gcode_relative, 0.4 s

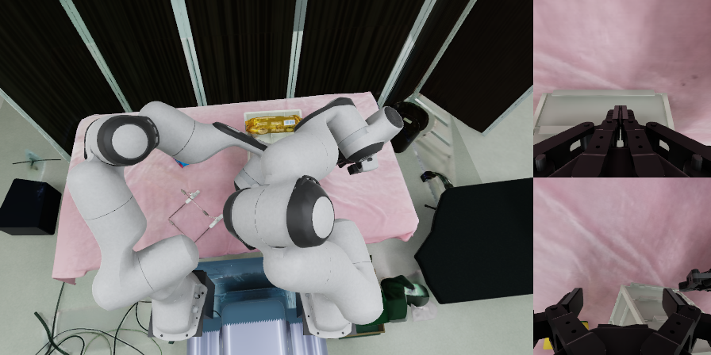R 383 -275 184, 7 33 -94, -35 89 29, 85. L 396 -62 72, 66 4 -75, -6 100 0, 1. Camera -161 -29 1145, 47 -2 -88, -2 -100 1

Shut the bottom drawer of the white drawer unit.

T2 G91 G1 X-18.9 Y-1.0 Z33.1 A-0.2 B-0.2 C0.2 S44.9
